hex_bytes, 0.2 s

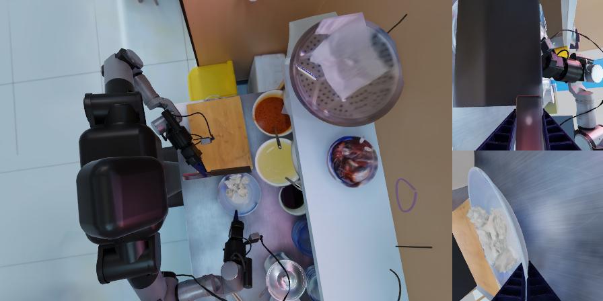R 53 1015 -214, 15 72 68, -12 70 -70, 4. L -84 925 -31, 61 18 -77, -6 -96 -27, 29. Camera 1072, 0 100 8, 100 0 0

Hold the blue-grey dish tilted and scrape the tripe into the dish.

8098497F18787EF80FFFF81B778744891745955FFF
